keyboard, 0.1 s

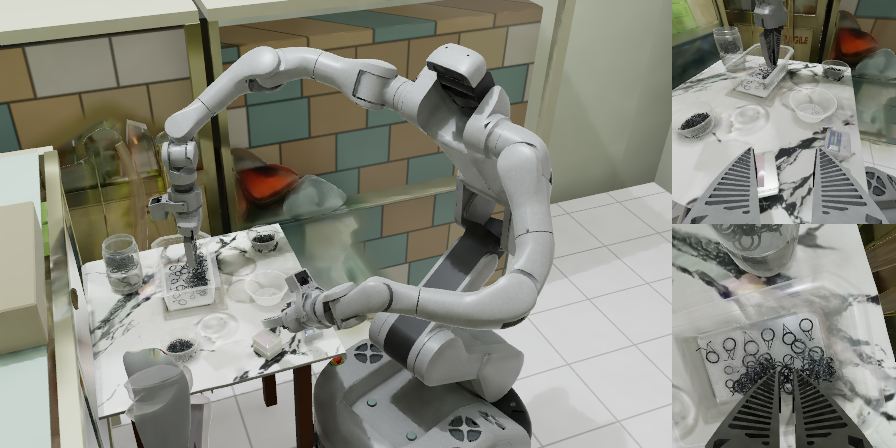R -401 1220 1599, 0 100 -1, -3 1 100, 16. L -136 1177 1320, -46 64 62, 80 0 60, 79. Base. Camera 1276, 0 56 83, 100 0 0

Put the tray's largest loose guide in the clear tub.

R> d1 f4 w1 x1
